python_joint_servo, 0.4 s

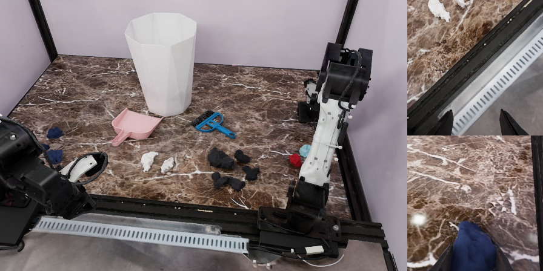R joints -11 111 51 11 -16 -17, 445 -462 14, 68 12 -72, 16 -99 0, 43. L joints -115 87 58 -53 -28 -69, -50 110 110, 36 -33 -87, -69 -72 -1, 52. Camera -486 -221 767, 72 9 -69, 12 -99 0
right.servo_j([-0.186, 1.941, 0.896, 0.197, -0.281, -0.305])
right.gripper.move(0.043)
left.servo_j([-2.009, 1.519, 1.020, -0.918, -0.496, -1.205])
left.gripper.move(0.052)

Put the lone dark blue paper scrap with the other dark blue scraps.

right.servo_j([-0.092, 1.680, 0.912, -0.061, -0.297, -0.296])
right.gripper.move(0.036)
left.servo_j([-2.009, 1.521, 1.018, -0.918, -0.496, -1.205])
